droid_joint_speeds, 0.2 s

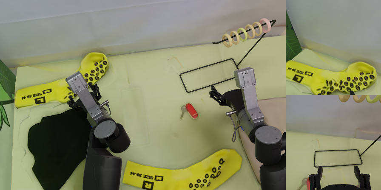R joints -8 13 3 -125 9 61 5, 469 -228 149, 80 10 -59, 13 -99 2, 70. L joints -6 -5 16 -96 -27 37 54, 524 210 80, 72 36 -59, 46 -89 2, 64. Camera 141 59 1091, 33 -4 -94, -12 -99 0

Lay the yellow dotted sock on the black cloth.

[0.00, 0.00, 0.00, 0.00, 0.00, 0.00, 0.00, 0.00, -0.08, 0.09, 0.13, 0.13, -0.25, -0.19, 0.27, 0.05]
